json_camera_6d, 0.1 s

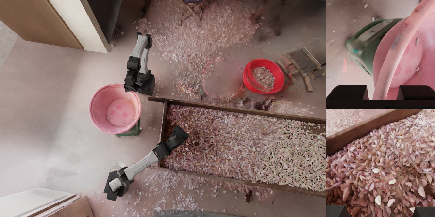R 102 194 1068, 51 -32 80, 73 65 -21, 31. L -273 -135 1176, -23 67 71, -40 60 -69, 10. Camera 1476, 0 -28 -96
{"right": {"position": [0.102, 0.194, 1.068], "rotation": [0.457, -0.690, -0.561, 0.731, 0.651, -0.205], "gripper": 0.031}, "left": {"position": [-0.273, -0.135, 1.176], "rotation": [0.886, 0.446, -0.130, -0.403, 0.599, -0.692], "gripper": 0.010}}

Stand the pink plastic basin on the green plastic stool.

{"right": {"position": [0.097, 0.195, 1.085], "rotation": [0.475, -0.707, -0.524, 0.747, 0.639, -0.185], "gripper": 0.031}, "left": {"position": [-0.276, -0.135, 1.177], "rotation": [0.881, 0.455, -0.130, -0.404, 0.578, -0.709], "gripper": 0.000}}
